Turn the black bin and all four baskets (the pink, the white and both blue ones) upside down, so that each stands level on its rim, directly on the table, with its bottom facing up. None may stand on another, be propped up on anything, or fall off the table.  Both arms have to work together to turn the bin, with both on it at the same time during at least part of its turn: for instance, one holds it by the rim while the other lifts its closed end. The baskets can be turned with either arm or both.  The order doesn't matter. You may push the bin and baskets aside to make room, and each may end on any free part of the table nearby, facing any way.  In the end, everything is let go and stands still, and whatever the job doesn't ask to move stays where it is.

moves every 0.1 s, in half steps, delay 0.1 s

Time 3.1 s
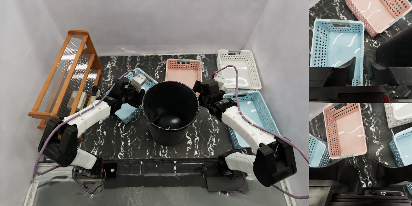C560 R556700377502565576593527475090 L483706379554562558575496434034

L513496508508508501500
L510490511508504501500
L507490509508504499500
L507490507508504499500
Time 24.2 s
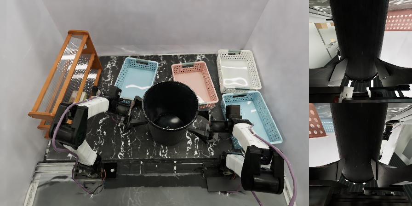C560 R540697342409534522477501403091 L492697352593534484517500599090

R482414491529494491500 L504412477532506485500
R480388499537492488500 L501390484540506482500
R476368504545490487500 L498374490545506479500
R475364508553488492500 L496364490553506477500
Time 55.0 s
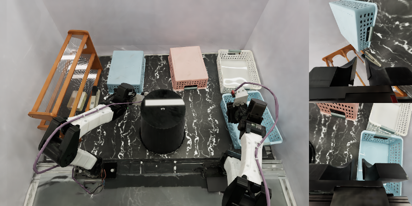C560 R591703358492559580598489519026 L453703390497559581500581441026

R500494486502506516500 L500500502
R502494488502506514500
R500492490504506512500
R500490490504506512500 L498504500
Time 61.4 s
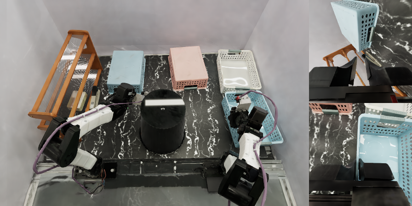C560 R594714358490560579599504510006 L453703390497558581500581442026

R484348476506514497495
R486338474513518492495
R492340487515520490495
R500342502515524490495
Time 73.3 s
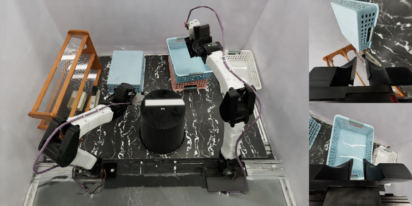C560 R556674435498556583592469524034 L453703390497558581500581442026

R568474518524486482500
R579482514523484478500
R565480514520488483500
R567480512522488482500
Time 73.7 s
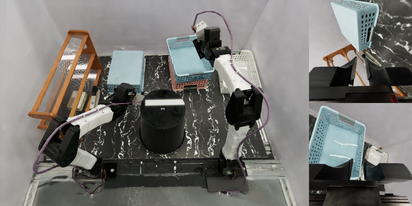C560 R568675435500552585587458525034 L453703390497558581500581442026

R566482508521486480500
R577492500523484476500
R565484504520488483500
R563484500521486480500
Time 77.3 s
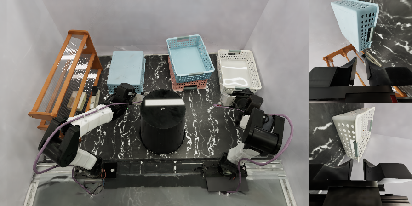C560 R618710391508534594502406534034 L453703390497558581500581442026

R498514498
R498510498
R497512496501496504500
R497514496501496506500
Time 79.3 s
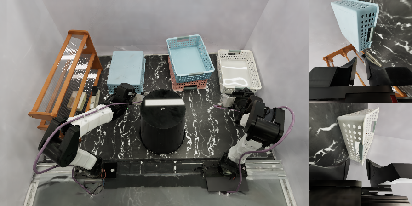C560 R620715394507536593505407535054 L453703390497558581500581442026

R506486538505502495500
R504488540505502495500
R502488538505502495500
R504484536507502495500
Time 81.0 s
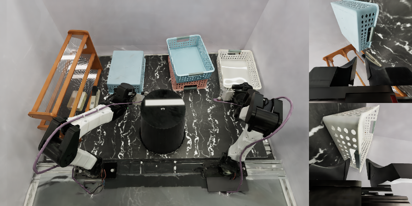C560 R621716403507533594504406533054 L453703390497558581500581442026

hold
hold
hold
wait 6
R500498500500500500460
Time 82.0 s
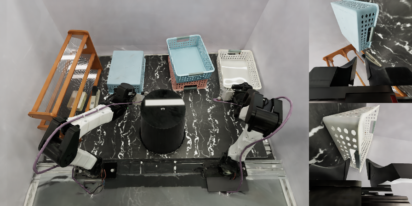C560 R621716403508533594504406533049 L453703390497558581500581442026

R500498500500500500460
R500498500500500500460
R500498500500500500484
R500498500500500500485
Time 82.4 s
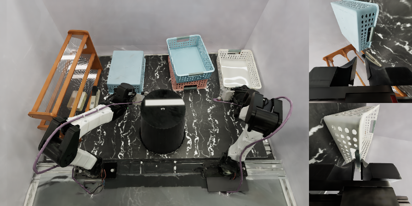C560 R621716403508533594503406533017 L453703390497558581500581442026

R500498500500500500485
R500450500510500500490
R500404500520500499490
R500360500528500498490
R500330502532500499490
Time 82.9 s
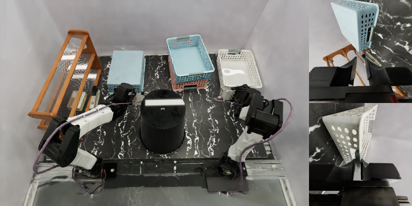C560 R621708403509528595502404528015 L453703390497558581500581442026

R483338507531496503486
R464360514526494508487
R449360520529490516487
R443354525532490523487
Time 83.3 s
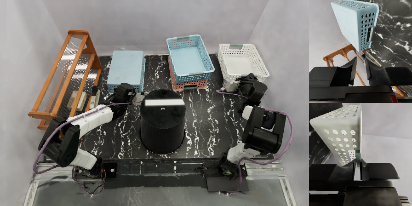C560 R615684405505514599504401514014 L453703390497558581500581442026

R452368518534490533490
R463382510533488539490
R478420503523492533490
R490446502518494522490
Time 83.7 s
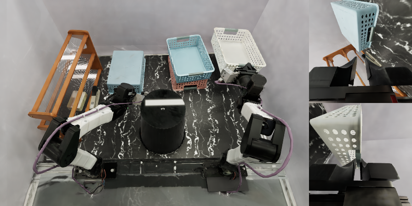C560 R610672407501505600518402504014 L453703390497558581500581442026

R492458503512496512490
R494460503513496506490
R494458503512496502490
R494456503514496500490
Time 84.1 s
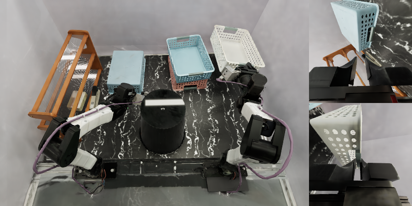C560 R610672407500505600522403505014 L453703390497558581500581442026

R496456503514496500490
R496462501512498498490
R498468498510500498490
R500478498508500497490
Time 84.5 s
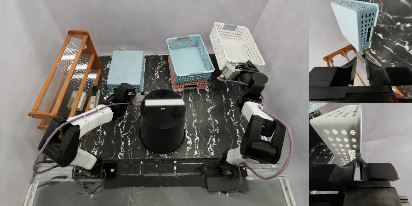C560 R609668407499501600522403501014 L453703390497558581500581442026

R502488500
hold
R502504502
R502506502
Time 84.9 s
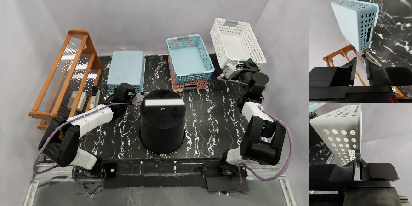C560 R609666407498498600522402499014 L453703390497558581500581442026

R502506500
R502506500
R502506502
R502506502
R502506500
R502506500
R502506500
R502506500497500547490
R502506500496498594490
R500506500495496636490
R498506498495494659490
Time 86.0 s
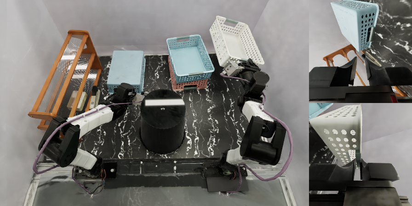C560 R609666408498498600548412499014 L453703390497558581500581442026

R499510494494492671490
R497512492493492677490
R493514493494490681490
R489514496492488681490
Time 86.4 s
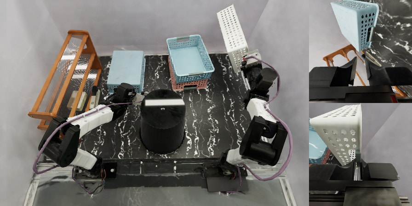C560 R610664408499496600598479500014 L453703390497558581500581442026

R488516498492488683490
R488522500491488686490
R490524500489488688490
R492516499493488687490
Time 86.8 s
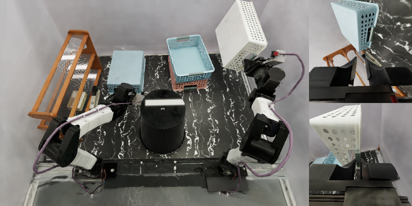C560 R610666408499498600582557502014 L453703390497558581500581442026

R493516497500500652490
R495518495504512617490
R494550489493516586490
R500582486483520570490
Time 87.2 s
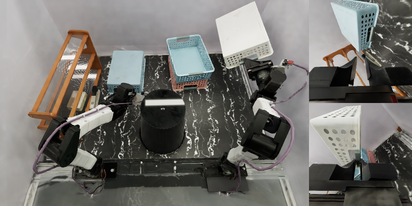C560 R609668407503499600541591500014 L453703390497558581500581442026

R500602498477512558490
R500612510474506551490
R501608516474502543490
R499616520474498541490
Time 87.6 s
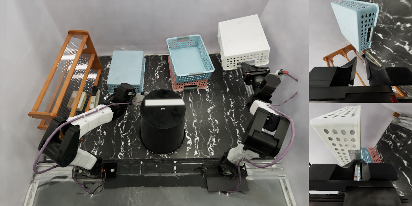C560 R610679408505509599522597490014 L453703390497558581500581442026

R496608523476494538490
R494598523479492536490
R491594522479492532490
R491584518480492525490
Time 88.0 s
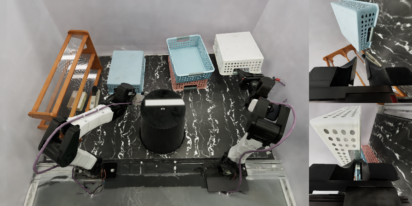C560 R611697412502524597505597476014 L453703390497558581500581442026

R490562512485492519490
R488572502482494513490
R487588492475494510490
R486578490479496507490
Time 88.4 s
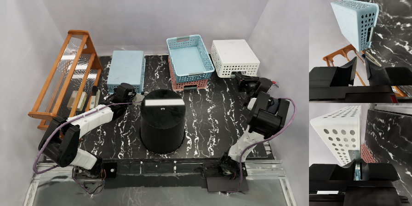C560 R611704413501529596501596471014 L453703390497558581500581442026

R485592484473496506490
R487594480472496504490
R487584480474496504490
R486596478468496505490
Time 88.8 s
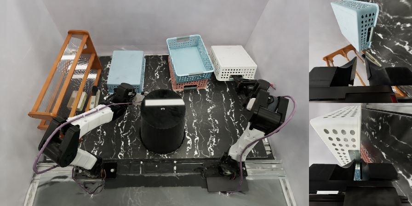C560 R611709413500533595500595467014 L453703390497558581500581442026

R485608472460498506490
R485618468457498507490
R482624462453498507490
R481632458449498508490
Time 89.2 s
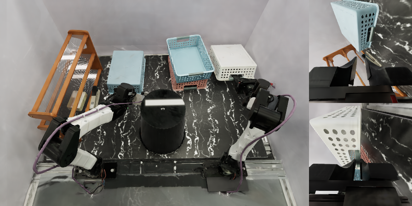C560 R611710415499533594502594467014 L453703390497558581500581442026

R481634456447500508490
R479634455447500510490
R478638451445500511490
R480636449445500511490
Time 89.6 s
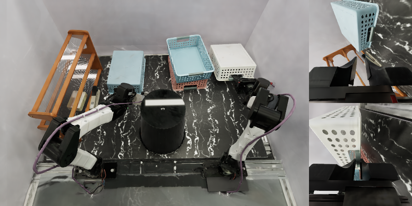C560 R611712416499536593503593464015 L453703390497558581500581442026

R479634447447502510490
R477634447447502510490
R479638447445502511490
R479636447445502511490
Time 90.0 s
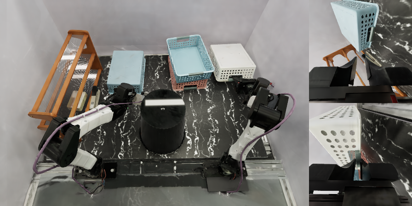C560 R611714416498539592503592461015 L453703390497558581500581442026

R479630447447502510490
R479624445451502510490
R479620445453502509490
R479618447453502509490
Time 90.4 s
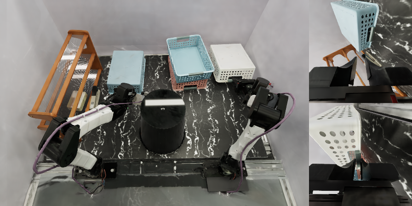C560 R611715415498541591503591459015 L453703390497558581500581442026

R479618447453502509490
R480610449455502509490
R480592450461502510490
R483564458471502511490
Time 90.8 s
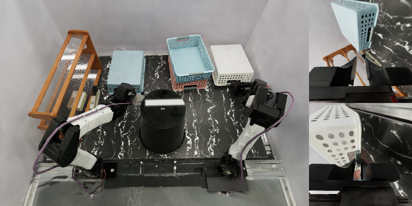C560 R610726412499553585502585447017 L453703390497558581500581442026

R489542467479500509490
R493524479487500508490
R494512489493500507490
R497504494497500505490
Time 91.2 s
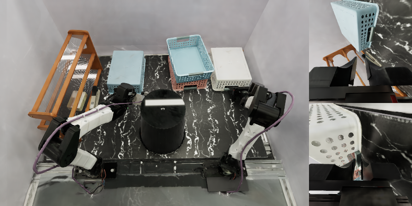C560 R609730409498559581500581441018 L453703390497558581500581442026

hold
R498496500
R498494502
R499492504
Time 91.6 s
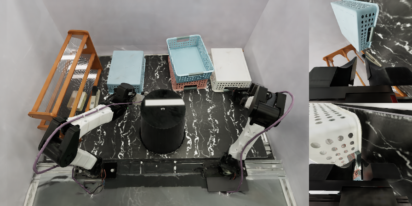C560 R608731408497560580500580440018 L453703390497558581500581441026

R499492504
R499492504
R499492504
R501492504
R501492504
R501492506504500499514
R501492506504500499509
R503492506504500499509
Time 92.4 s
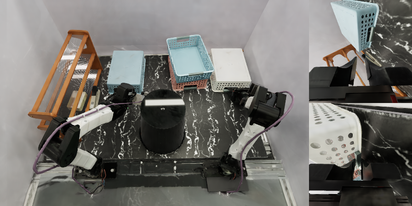C560 R608730408497559581499581441027 L453703390497558581500581441026

R502496502
R502496502
R500496502
R502492486
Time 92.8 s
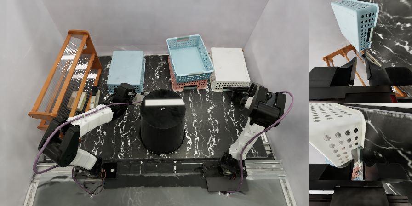C560 R608730408497559581499581441027 L453703390497558581500581441026

R503488467
R502474447
R504460435
R507440440
R505422453506496497500
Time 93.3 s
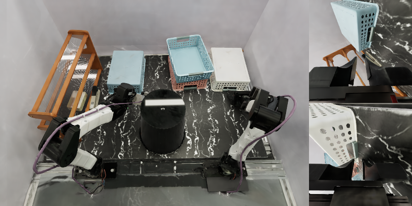C560 R608729399498562579497579438027 L453703390497558581500581441026

R491410469509490491500
R474410476510486486500
R450428490511478478500
R433444500511474470500
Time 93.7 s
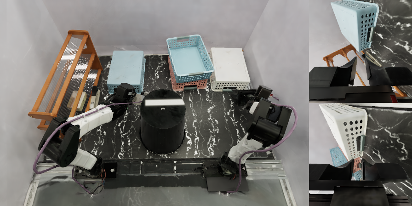C560 R606715396499557582506582443027 L453703390497558581500581441026

R423458510513470464500
R427464511514470459500
R439460514519474454500
R446454517523476452500
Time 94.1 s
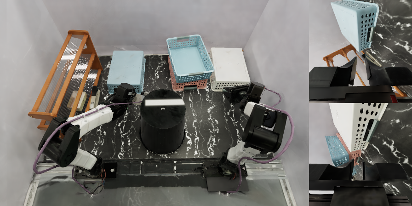C560 R594713396494556583525581447027 L453703390497558581500581441026

R447448521527476451500
R447442524529474451500
R471448523528460421500
R491456518527446390500
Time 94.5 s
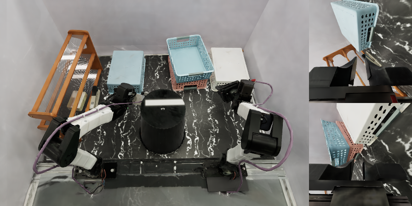C560 R583710397492552585555573460027 L453703390497558581500581441026

R509462517526436366500
R515462518525428352500
R515458520524424346500
R515454520526422342500
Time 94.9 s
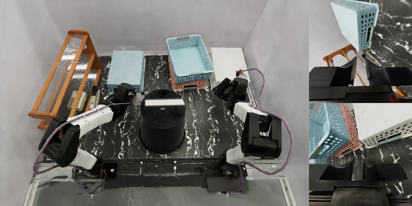C560 R583711397492552585594533488027 L453703390497558581500581441026

R518452522526422342500
R518452522525422340500
R519454519524422340500
R517458516524422340500
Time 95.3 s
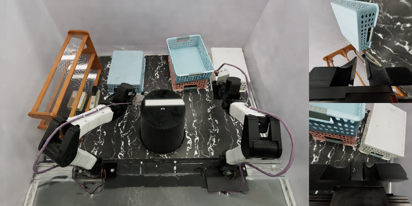C560 R583711397493551585589464529027 L453703390497558581500581441026

R495438517526440370500
R473412522531456400500
R454388528537468427500
R449378526537476441500
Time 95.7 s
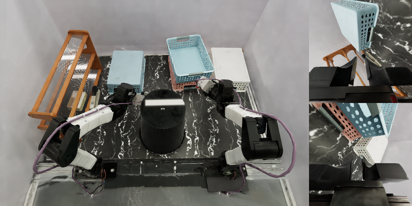C560 R579708397493551586546425548027 L453703390497558581500581441026

R447384526537482450500
R443388525537484454500
R436398528536482458500
R440404528535484464500
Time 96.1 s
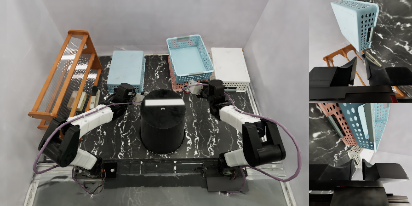C560 R569700398492545589519413546027 L453703390497558581500581441026

R447412526532486473500
R455428525527488482500
R463442522524490486500
R467452521521492491500
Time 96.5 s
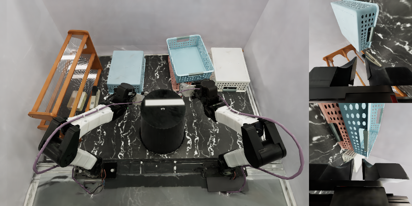C560 R561696399489540591502409541027 L453703390497558581500581441026

R469456521519492493500
R471456519518494497500
R473456518518494497500
R473456518518494499500
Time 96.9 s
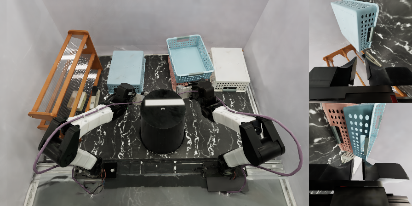C560 R557696399487540591495408540027 L453703390497558581500581441026

R473458518518494499500
R476458518516496501500
R483458519517498503500
R487456518517500503500
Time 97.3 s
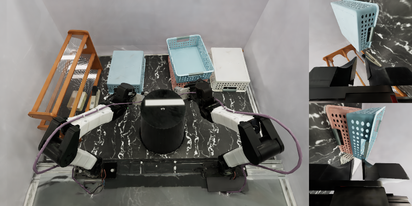C560 R555697399486540591492408539027 L453703390497558581500581441026

R491456518517500505500
R491456518515500506500
R491456518515500506500
R490460516513500506500
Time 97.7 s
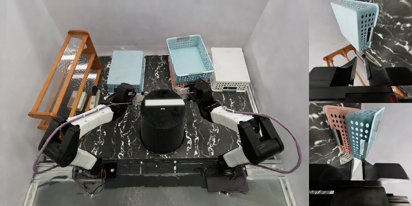C560 R555695400486538591492408537027 L453703390497558581500581441026

R492468511511500504500
R495484507507500503500
hold
hold
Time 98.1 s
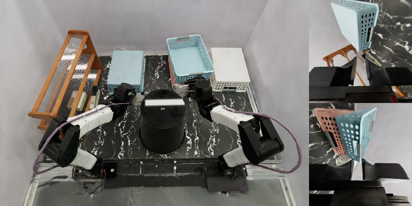C560 R554691401485533593495405532027 L453703390497558581500581441026

R502504500
R502504498
R502504498
R502504498
R502504498
R502504498
hold
R502504498
R503502518498502498528
R503502534498502498528
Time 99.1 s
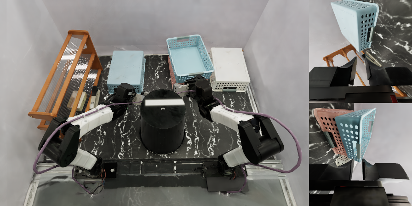C560 R554691402485533593495405532035 L453703390497558581500581441026

R503502546498504500519
R504500536
R507502529
R504502526
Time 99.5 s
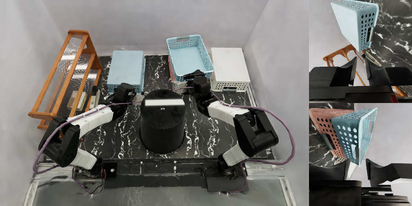C560 R553692407486534593494406534054 L453703390497558581500581441026

R502502528
R500502528
R500498526
R500496526
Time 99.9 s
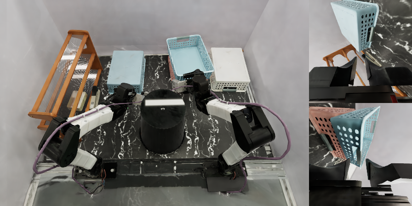C560 R553695410488535593494406535054 L453703390497558581500581441026

R500494526
R501494522
R501492516
R502490512
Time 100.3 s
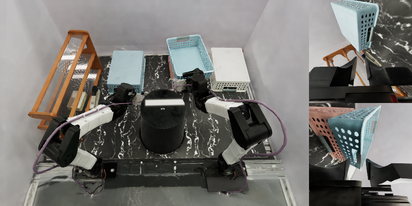C560 R553696412488535593494406535054 L453703390497558581500581441026

R502488510
R502490510
R502490510
R501490508
R499494504
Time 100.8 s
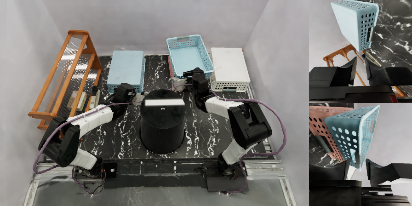C560 R553694413488534593495406533054 L453703390497558581500581441026

R498498502
hold
hold
hold
